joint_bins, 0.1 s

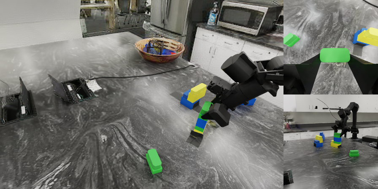R joints 11 97 70 -29 6 8, 427 67 111, 56 1 -83, 2 -100 1, 58. Camera 386 575 494, 43 -69 -58, -84 -55 4

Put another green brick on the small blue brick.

128 128 129 127 128 128 70
